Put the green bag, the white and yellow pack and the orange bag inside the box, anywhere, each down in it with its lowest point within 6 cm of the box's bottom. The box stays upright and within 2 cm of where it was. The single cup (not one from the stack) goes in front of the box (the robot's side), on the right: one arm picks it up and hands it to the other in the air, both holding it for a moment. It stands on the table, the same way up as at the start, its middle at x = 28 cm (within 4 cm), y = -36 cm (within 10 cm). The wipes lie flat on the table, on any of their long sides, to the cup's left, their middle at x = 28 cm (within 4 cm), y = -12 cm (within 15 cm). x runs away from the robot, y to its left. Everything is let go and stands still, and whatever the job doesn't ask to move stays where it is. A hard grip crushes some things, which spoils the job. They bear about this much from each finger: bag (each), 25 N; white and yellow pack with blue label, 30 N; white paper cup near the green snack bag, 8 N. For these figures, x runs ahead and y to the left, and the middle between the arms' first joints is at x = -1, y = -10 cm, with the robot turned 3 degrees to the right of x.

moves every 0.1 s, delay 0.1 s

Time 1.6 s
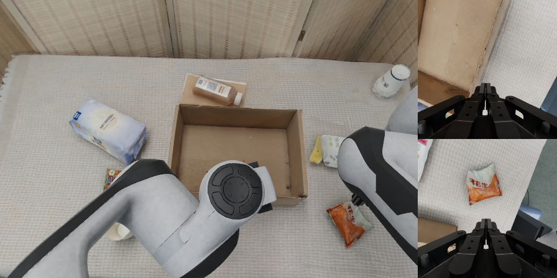C565 R589671290502597474528475408001e560551205 L508671288496598520528520406002e442551201

R540524525492491498499 L554521480510491499499
R541524525492491498499 L555522483509491498499
R529517518494493498499 L537516494506493498499
R532518518493492498499 L547521491507491500499
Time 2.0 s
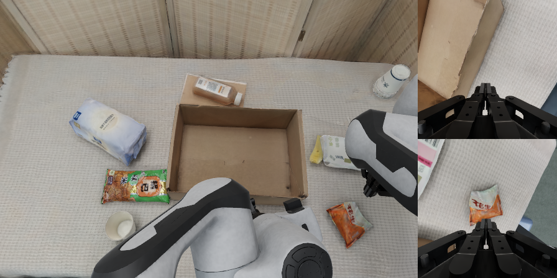C565 R600678296505595468535468412001e562554221 L526677278493594533534533412002e446553209

R537521518492491498499 L558525484508490501499
R538526516491490498499 L574530483510489502499
R537531514491490498499 L585535482509489502499
R529534508491490498499 L589539493508489503499
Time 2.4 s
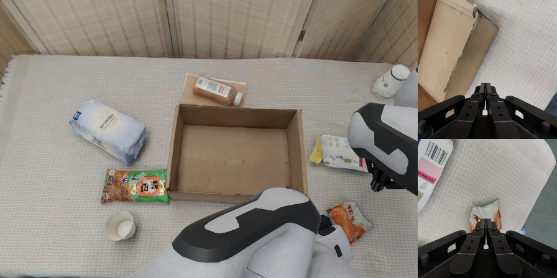C565 R608683300509593464541463416001e564558230 L541682273490590543540543419002e454558224

R522535504491490498499 L589544505507488503499
R514535499492490497499 L586546518506489503499
R508534496494491497499 L584547525505489503499
R504529496495492498499 L572542526504491503499
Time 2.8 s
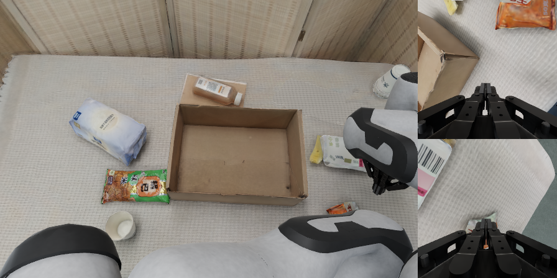C565 R613694299514589457547456424001e565564240 L569692272484586549546551427002e475576237

R500524496496493499499 L561535524504492503499
R500516497497495499499 L540523517503494502499
R501509499499496499499 L523513512502496502499
R502505500499497499499 L511505508502498502499
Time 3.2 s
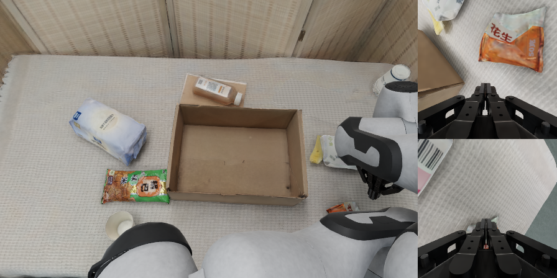C565 R613699298516588455549453427001e566566244 L582700276481585550550552431002e487590240

R502503500500497499499 L505500507
R502503500 L502498506
R501503500 L501499505
R500503499 L500501503
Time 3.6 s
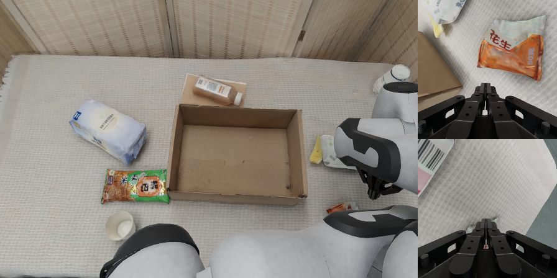C565 R613699298517588455550453427001e565566244 L584700277480584550551553432002e489594240

R500503499 L500503501
L500503500
hold
hold
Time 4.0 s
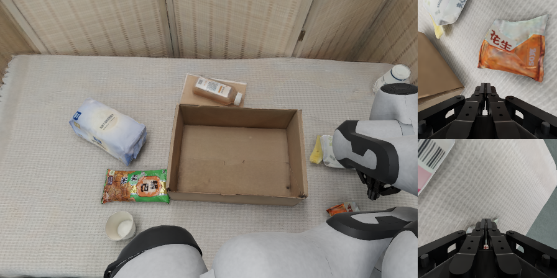C565 R613700298518587455551452428001e565566244 L584701277479583551549554432002e490594240

hold
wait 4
R499514500499500501499 L499514500502499501499
R497528500498499501499 L500528501504498502499
R496533500 L501533500504498502499
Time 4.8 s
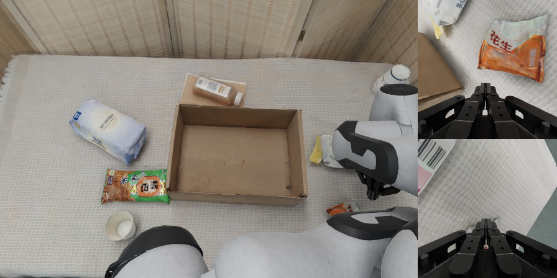C565 R613701298518587455551452428001e565567245 L584702278478583552549555432002e491595240

R496533500 L503534499503497501499
R497525501 L504527499501497499499
R498518503 L504519501501497498499
R499509505 L504510502501498498499
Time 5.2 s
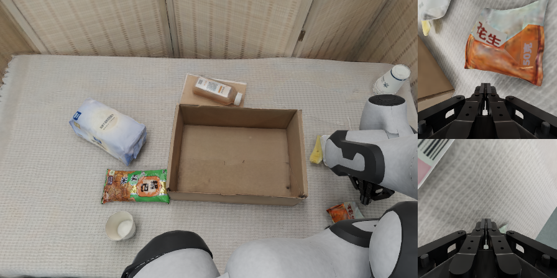C565 R612711297519587453553451431001e566571249 L583711277476581553547558434002e494601239

R499503506 L504504502501498498499
R499500506 L504502501501498498499
R499499506 L503501500501498498499
R499500506 L503502499
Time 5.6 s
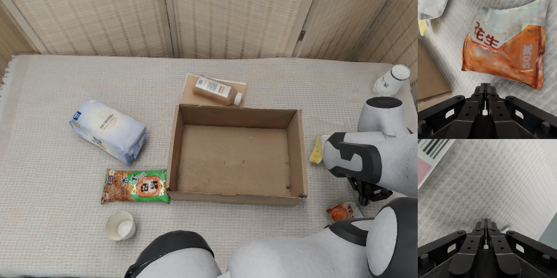C565 R613712297519586453553451431001e566572251 L584712278476581554547558434002e495602239

R498500504 L502502499
R494501500 L505503501
R491501496 L508502504
R488501492 L511501507
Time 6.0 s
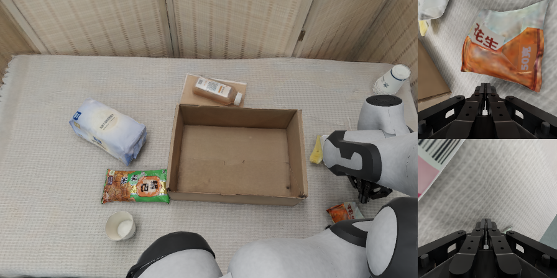C565 R612712298519587454553452430001e566572251 L585712278476581554549558435002e495603239

R485501489 L512500508
R484500487 L512499508
R483500485 L511498508
R485498486 L509497506
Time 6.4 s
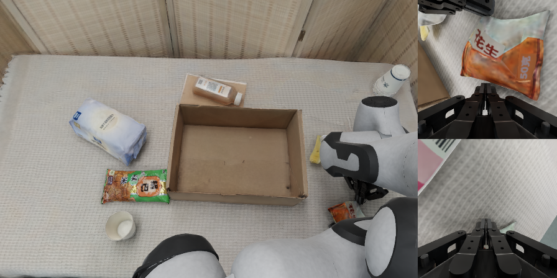C565 R610713298519587454553451430001e566572251 L587712280476581554551558436002e497605238

R486498487 L508497506
R486496487 L507496506
R486496487 L507496506
R487480486 L506481506
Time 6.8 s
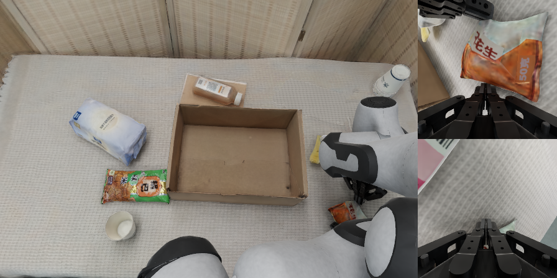C565 R610713298519587454552452430001e566572251 L588712280475580554550559437002e497607238

R487465486 L506466505
R487452485 L506453505
R486444483 L504443503
R486456481 L503453502
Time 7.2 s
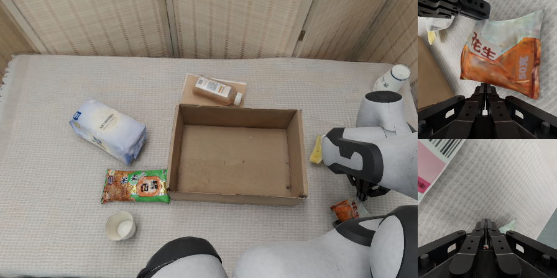C565 R610705300519588455551453428001e565568247 L589705281474580554550559437002e497605237

R486471478 L502467502
R487486476497499501499 L500482502498503499499
R487496475496499501499 L499491502498503500499
R488499475495499501499 L499494503498503500499
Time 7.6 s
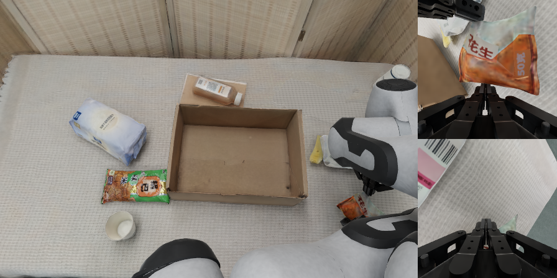C565 R609698300518589457551454427001e564565242 L590699281474580554551559437002e496601236

R488498476495499501499 L499493504498503499499
R489498478496499501499 L500492505499503499499
R489497478496499501499 L501491505499502499499
R489497478496499501499 L501491505
R485487480495503500499 L495481509499507498499
R481477481493508500499 L490471512499511498499
R473458483491516499499 L479452519499519497499
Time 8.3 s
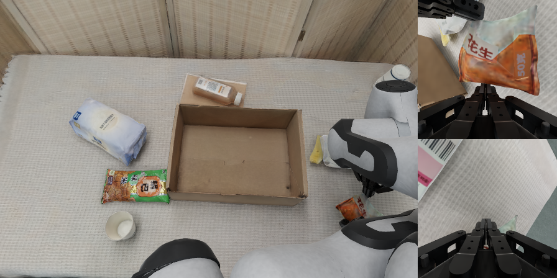C565 R609698299518588456550453427001e564564242 L589699280474580554549559436002e495599236

R466443487490522499499 L472437525499526496499
R459433489489527500499 L464425529500531494499
R453429489488529501499 L460418530501534494499
R448431488487530502499 L458417527501536493499
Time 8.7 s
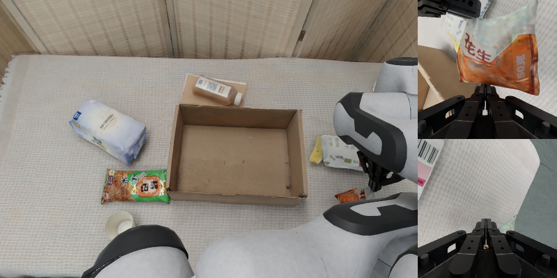C565 R606682301512585448534447422001e563563239 L583686286485582555537557426002e484585238

R445434487487530503499 L458417524501536493499
R443443489489527504499 L459425520499533493499
R441450491491524504499 L461431516497529493499
R441460495494519504499 L465443511495523493499
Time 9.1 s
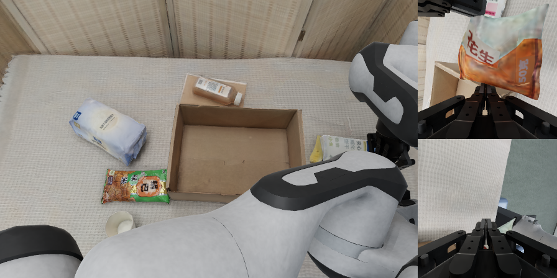C565 R598663301498580440512441420001e563562237 L571667296505583555516554417002e463567235

R443467498497515503499 L469453506493519494499
R445472499499512503499 L473464503491516494499
R446474500500510503499 L476470501490514494499
R445476501502507503499 L475477503489511494499
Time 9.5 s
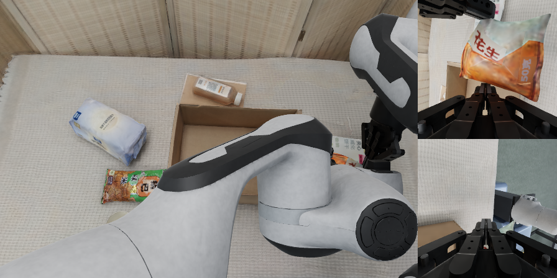C565 R587655303489580441502440420001e561561236 L559654302515588545504545411002e451558227

R444478503504505503499 L474481504487509494499
R442480504506503502499 L472485505486508494499
R441482505508503502499 L471487506485507494499
R432486510511502502499 L461491510483506495499
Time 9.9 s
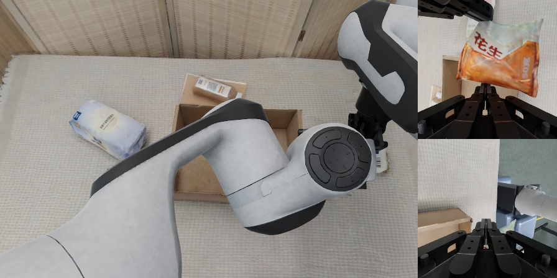C565 R577650307488582445499444417001e559559233 L549650307520593530500530405002e446555222

R423491512512501502499 L453494513480505496499
R416497513510504502499 L446498518483507495499
R413502512507507501499 L443501524488509495499
R417517510504509502499 L447514525492510494499
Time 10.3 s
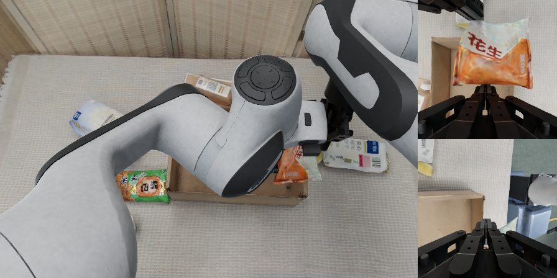C565 R557648316488589455498455411001e555558231 L529650314523597508495510401002e442554222

R422531509502509502499 L452526522494510494499
R437550506501507502499 L468545514496508494499
R450565505500505502499 L481561507496506495499
R466576501499503502499 L497573501497503495499
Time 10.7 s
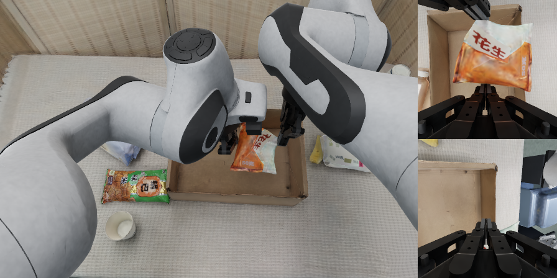C565 R541657320487590459493458410001e552559233 L513658321524597501488504401002e439555226

R476580499 L506579499499501495499
R481580497500501502499 L511582498500500496499
R482579497 L513582498501499497499
R483575496501498503499 L513580499501498498499
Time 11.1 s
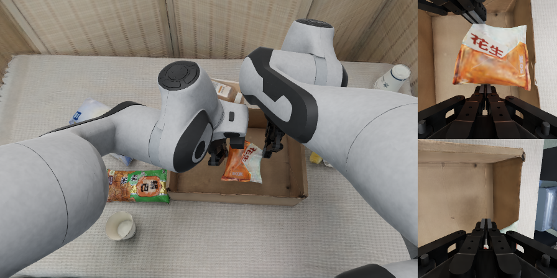C565 R538681321487590458491457410001e550565243 L510680321526597497487501401002e438561239

R483572497502497503499 L513577499501497498499
R483557496502498503499 L513562498501497498499
R483542494501498503499 L513547497501497497499
R483525491501499504499 L513528496502497497499
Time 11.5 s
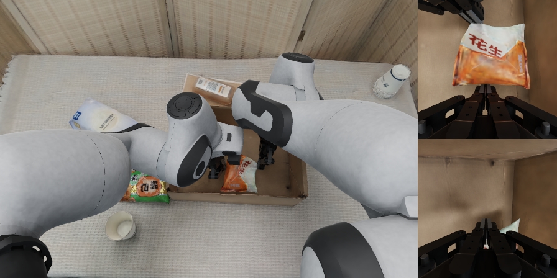C565 R538703320488590459492458410001e549571251 L510703320525597496487499401002e440569251

R483513489501499504499 L513515496503497497499
R483504491502499504499 L513504498503498498499
R483498492501499504499 L513499499503498498499
R482496493501499504499 L512496500503498498499
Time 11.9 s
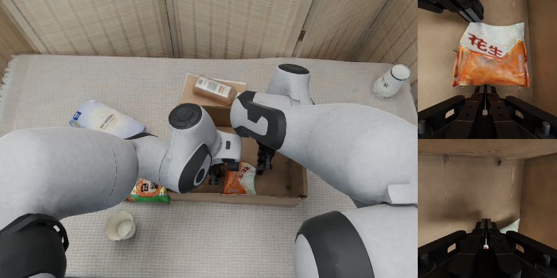C565 R538710319489590459493458410001e548574254 L511710319525597495488498401002e441573255

R482496494501499504499 L512495500503498498499
R482496494501500504499 L512495500503498498499
R482496494501500503499 L512495500503498498499
R482496494501500503499 L512495500503498498499
R482496494501500503499 L512495500503498498499
R493496493501500503540 L501496502503498498540
R504497492501500503540 L490498503503498498540
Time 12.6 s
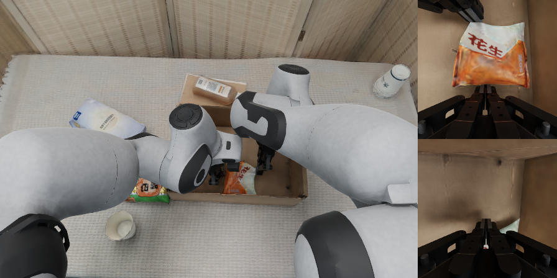C565 R538710319489590459493458410005e549574254 L510710319525597495488498401005e441573256

R511496491501500503540 L484496504503498498540
R517494491501499503540 L477495503503499498540
R515491492502499503540 L480492501503499498532
R510488493502499502533 L485490498503500498522
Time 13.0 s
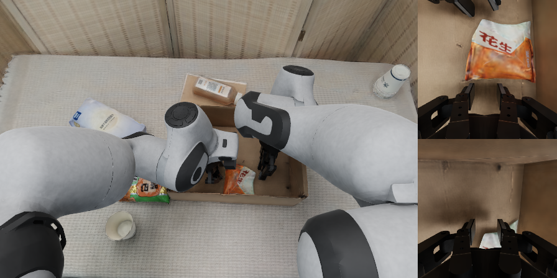C565 R542710318487590458493457410042e550574254 L507710321526597496489499401042e439573255

R504474492501499502524 L490477496503500498513
R501462492501499502515 L494464494503500498500
R500450490501499502506 L493451493
R501443489 L490444491
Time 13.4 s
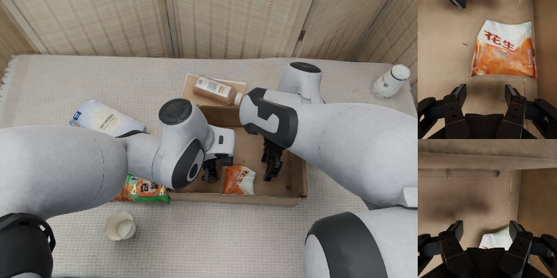C565 R542706319487590459493458409066e551572252 L508706322528596498490500401055e438571254

R505428490501502501500 L490429489
R510417491501505500500 L490418488500499502500
R528416499503517497500 L501417485500497503500
R544419508505528494500 L512421484500494503500
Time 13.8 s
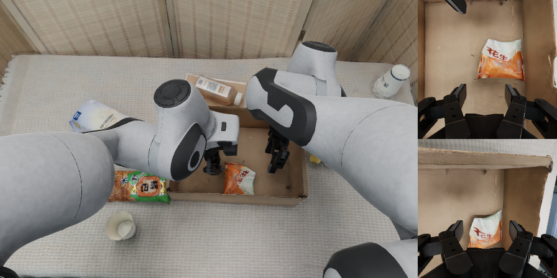C565 R544685321484591462489460409066e553565243 L509684322528596498491501400055e438562242

R562440517507539492500 L525442482500491504500
R571460521507546490500 L534463482500489504500
R574484524506550489500 L539484482499488504500
R572500529506552488500 L540498484498488504500
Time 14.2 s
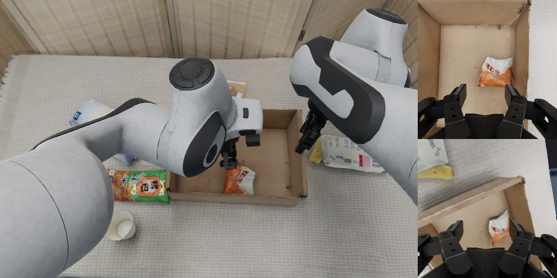C565 R562670327482595476454470416066e556560235 L518669319526597501498502400055e440558232

R569516532504553487500 L540506487498487504500
R568526535503553487500 L541510491498487504500
R567539537500551487500 L541513495498487503500
R567548538499549487500 L542515496498487503500
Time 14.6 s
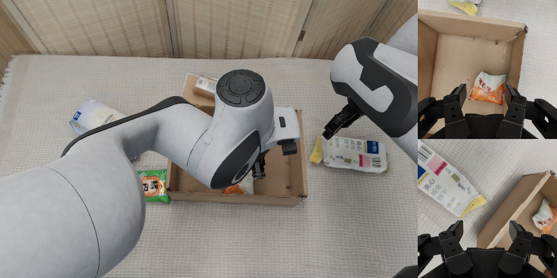C565 R588674336487599491411484457066e560563240 L534669313521598504510502401055e445559234

R564556538497546488500 L539516497498488503500
R562561538496544488500 L537517498498489503500
R552555534496536490500 L530515499498490502500
R544548531497529492500 L523513501498492502500
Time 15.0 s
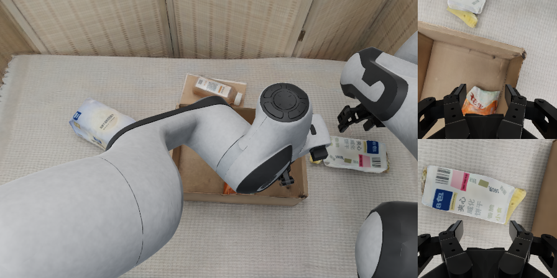C565 R606691344495599490400495500066e563573253 L546673310518598505520501402055e450563239

R528529523498519495500 L512509503498494502500
R516512517500511497500 L504505504499496502500
R507500512501506498500 L498502504
R503493508501504499500 L496500503
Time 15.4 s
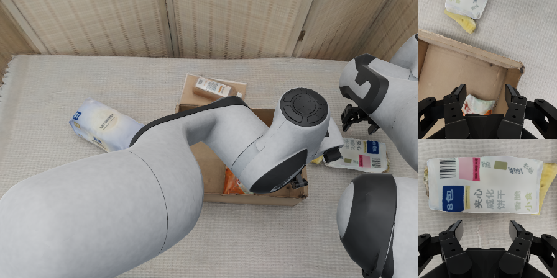C565 R612700348498599489401499514066e565582261 L550676310517598504524500403055e453566242

R502491505 L496499502
R501493503 L496499501
R501495500 L497499501
R499497498 L497500500
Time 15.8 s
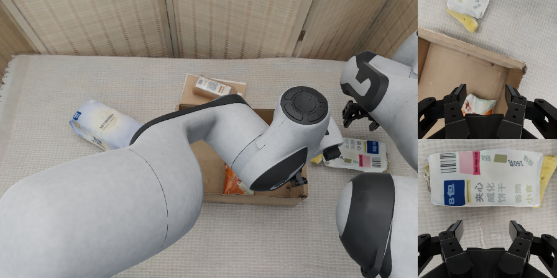C565 R613699351498600490401500516066e565583261 L549676311517599504525500403055e453566243

R498498498
R498499498
hold
hold
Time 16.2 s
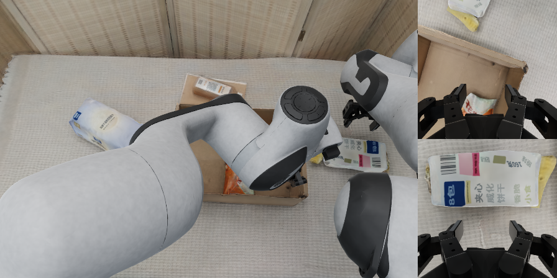C565 R613698350498599489401500517066e564583261 L549676311516599504525500403055e453566243

hold
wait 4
R501512499500501500519 L484499499
R503524499500503500519 L469499498
R503536499500503500516 L450499498
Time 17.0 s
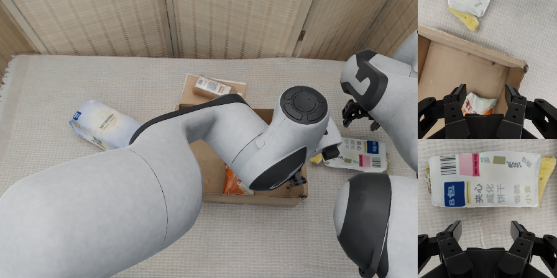C565 R613699350498599489402500517074e564583262 L548676311516599504526500403055e453566242

R504544500501502500506 L437498497
R504543502 L450496497
R504537504 L469496496502502497500
R503526505 L489496494502502496500
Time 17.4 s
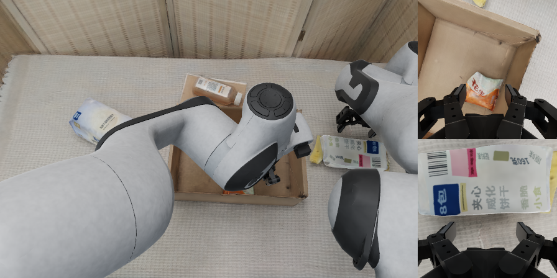C565 R613710348497599488402500520085e565588265 L531676312513599503527500404055e448562237

R502517506 L501497494501502496500
R501509498503494500500 L504499495501502496500
R499505489503489500500 L504499498501502496500
R498504479503483500500 L502500499501502496500
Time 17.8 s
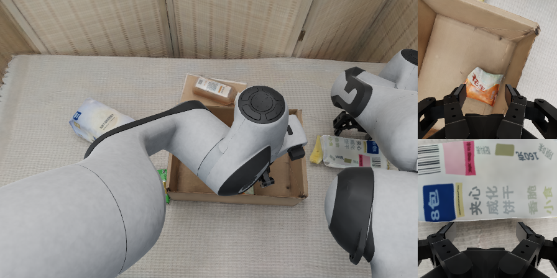C565 R613713348498599488402500519085e565589266 L531676311514599504526500404055e447560235

R497502470502479500500
R497499466502477500500 L498499501
R497496464501476500500
R498495465502476500500
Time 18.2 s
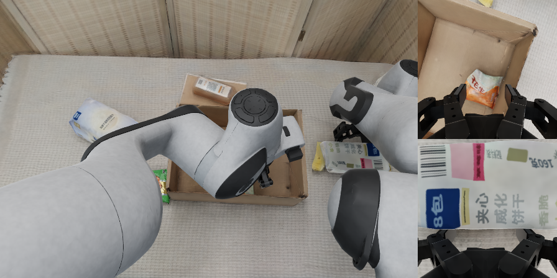C565 R613715342499599488400499503085e564586264 L531676311517598504525500403055e446560235

R498495466502475500500 L502499499
R499495471502479500500
R499496476502482499500
R499490485502487499500
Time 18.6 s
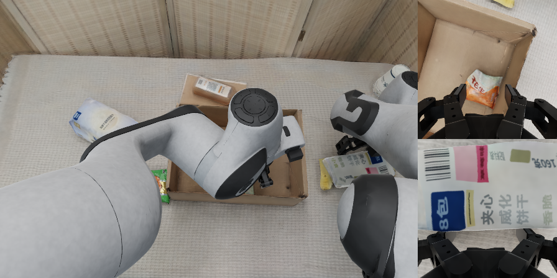C565 R613715334501599488401499485085e565581260 L532675311517598504525500403055e446560235

R498485491502490499500
R497464498502493499500
R497446502502494499500
R506446498503481501500
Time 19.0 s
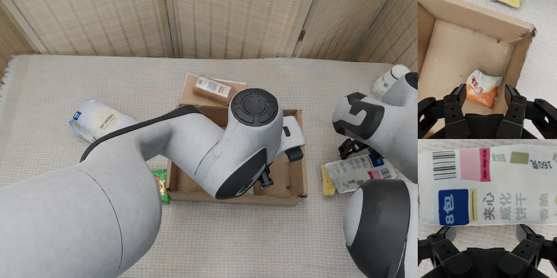C565 R614709333502599490402500478085e565577256 L532675311517598504525500403055e446560235

R516453494505469501500
R526470488506458502500 L522499500
R531486483506453503500 L544497500
R533497484506451504500 L570496501
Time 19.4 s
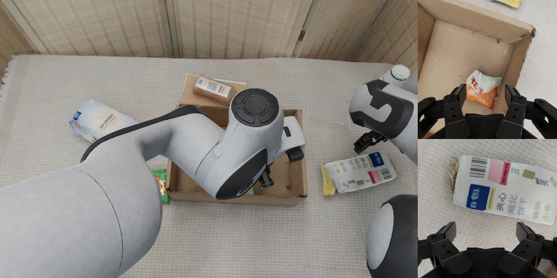C565 R618697334501600495411499454085e567572250 L533675310517598505525500403055e447560235

R532501487507450504500 L587497503
R530501490507450505500 L594501505498499502500
R528500493507450506500 L595506509498499503500
R528499497507450507500 L590522513498498503500
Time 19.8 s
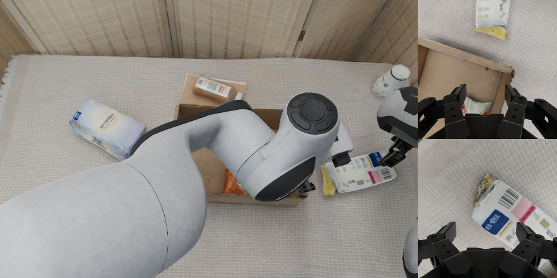C565 R629697328497600499442497418085e575571247 L556671307520598506523501403055e455566240

R529498499506450508500 L585536515498498503500
R529500500504450509500 L567560516498498504500
R530503502503450509500 L552578516499498504500
R527510504502457508500 L536579516499497504500
